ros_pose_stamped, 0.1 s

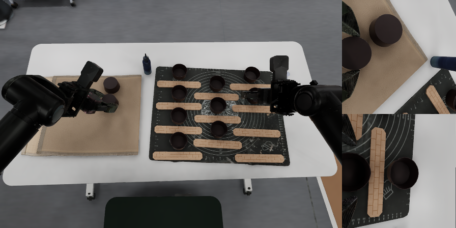R 574 -360 26, 50 1 -87, 2 -100 0, 82. L 541 209 32, 39 -31 -86, -62 -79 0, 57. Camera 152 -1 854, 38 -3 -93, -2 -100 2
right_pose: {position: {x: 0.5737, y: -0.3604, z: 0.0260}, orientation: {x: -0.966, y: -0.008, z: -0.259, w: 0.002}}
right_gripper: {position: 0.0818}
left_pose: {position: {x: 0.5414, y: 0.2087, z: 0.0322}, orientation: {x: 0.912, y: -0.316, z: 0.246, w: 0.087}}
left_gripper: {position: 0.0573}

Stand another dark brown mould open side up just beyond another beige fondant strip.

right_pose: {position: {x: 0.5727, y: -0.3609, z: 0.0349}, orientation: {x: -0.966, y: -0.008, z: -0.259, w: 0.002}}
right_gripper: {position: 0.0844}
left_pose: {position: {x: 0.5403, y: 0.2097, z: 0.0322}, orientation: {x: 0.913, y: -0.316, z: 0.242, w: 0.085}}
left_gripper: {position: 0.0480}
